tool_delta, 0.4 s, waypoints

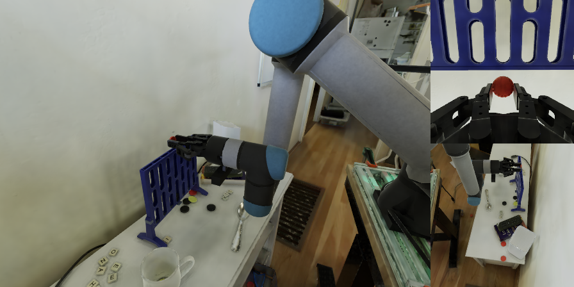R -105 249 549, -90 1 43, -43 0 -90, 30. Camera 525, 1 42 91, 100 -1 0

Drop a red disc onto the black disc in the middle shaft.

R504500502500500500470
